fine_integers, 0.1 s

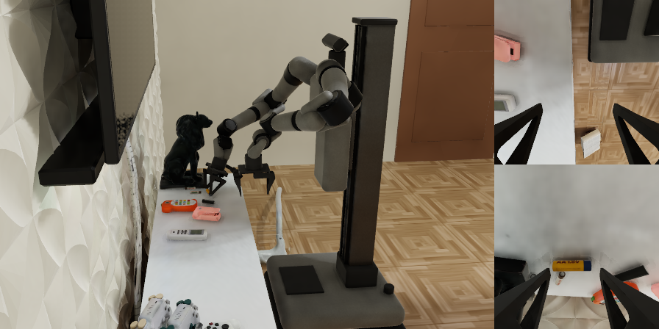R 439 -116 24, 37 11 -92, -25 97 1, 65. L 296 173 126, -3 -1 -100, -100 1 3, 89. Camera 497 1795 823, -10 -93 -34, -99 11 0
43890,-11584,2420,-3505,27302,831,6474,29599,17287,12611,21862,-22170,-145,8925

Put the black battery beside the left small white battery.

43985,-10938,4901,-4434,27048,719,6467,29601,17265,12611,21846,-22179,-135,8917
